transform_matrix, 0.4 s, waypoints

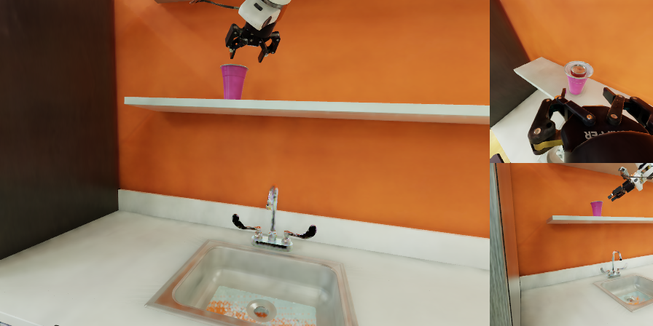R 677 -141 752, 72 50 -49, 58 -82 1, 88. Camera -83 -360 548, 95 26 -15, 27 -96 5
matrix: 0.396 0.576 0.715 0.677 0.295 -0.817 0.495 -0.141 0.870 0.015 -0.493 0.752; gripper: 0.088

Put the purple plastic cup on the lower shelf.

matrix: 0.402 0.592 0.698 0.671 0.297 -0.806 0.513 -0.141 0.866 0.001 -0.500 0.749
